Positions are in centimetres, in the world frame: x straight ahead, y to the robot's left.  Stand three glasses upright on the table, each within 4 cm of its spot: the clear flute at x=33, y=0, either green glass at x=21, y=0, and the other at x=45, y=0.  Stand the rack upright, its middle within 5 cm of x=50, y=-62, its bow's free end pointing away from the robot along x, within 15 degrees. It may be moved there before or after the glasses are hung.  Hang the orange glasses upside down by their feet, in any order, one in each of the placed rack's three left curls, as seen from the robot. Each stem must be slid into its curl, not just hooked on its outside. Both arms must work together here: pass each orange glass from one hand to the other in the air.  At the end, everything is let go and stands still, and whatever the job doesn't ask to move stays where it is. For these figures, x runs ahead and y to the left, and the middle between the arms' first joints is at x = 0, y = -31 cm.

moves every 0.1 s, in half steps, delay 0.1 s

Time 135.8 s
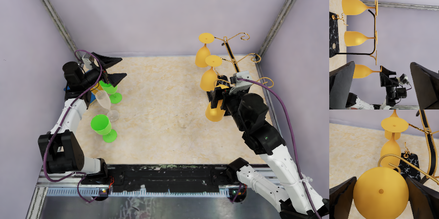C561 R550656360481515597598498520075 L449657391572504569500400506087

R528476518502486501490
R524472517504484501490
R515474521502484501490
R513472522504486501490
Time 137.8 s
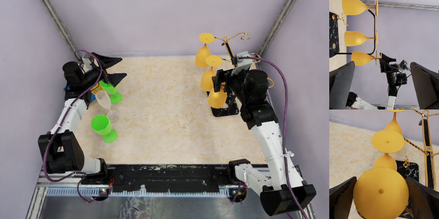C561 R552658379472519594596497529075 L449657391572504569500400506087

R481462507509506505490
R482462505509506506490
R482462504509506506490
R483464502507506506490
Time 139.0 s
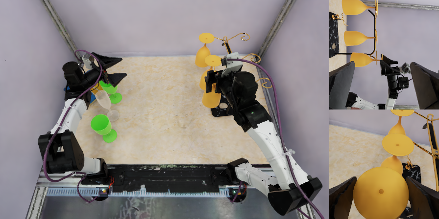C561 R545656377476517596597495525075 L449657391572504569500400506087

R502494469500498506490
R506506471
R511518476495500503490
R514524479493500502490
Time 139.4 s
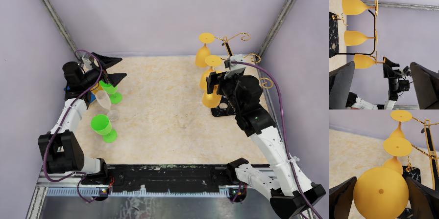C561 R546653373475512596597496525075 L449657391572504569500400506087

R516528486493500502490
R520528489493500502490
R519530493493500502490
R514526495495498503490
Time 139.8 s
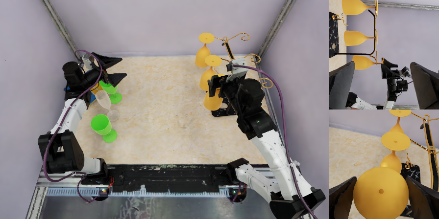C561 R548655372476514596597496525075 L449657391572504569500400506087

R509524496
R509520496
R509516498
R509510498
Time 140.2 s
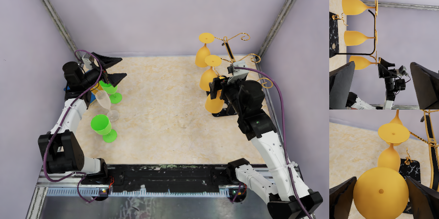C561 R550660372475517596597497525075 L449657391572504569500400506087

R506504500
hold
R501494498
R501494498
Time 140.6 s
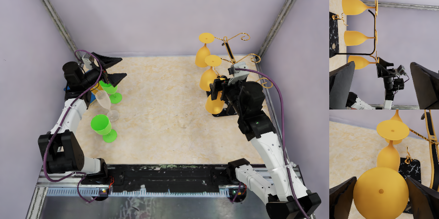C561 R550661372475517595597497526075 L449657391572504569500400506087

R503496497
R503496497
R502498499
hold
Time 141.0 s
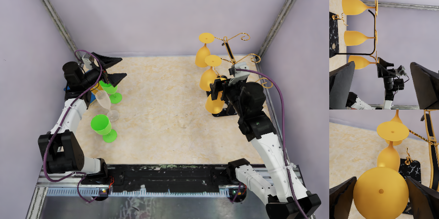C561 R551661372475515596596497526075 L449657391572504569500400506087

hold
hold
hold
R500502500498500501514
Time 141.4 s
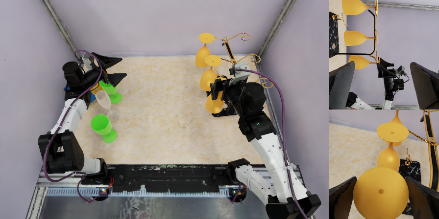C561 R551660372474515596596497526075 L449657391572504569500400506087

R500502500498500499512
R500502500498500499511
hold
hold
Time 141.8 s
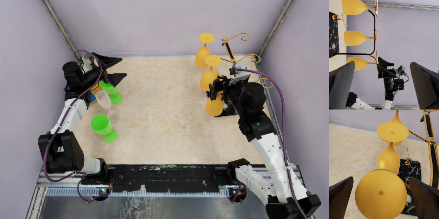C561 R551660372474515596597498526086 L449657391572504569500400506087

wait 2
R503486490
R506470479
R509456467
R511438459
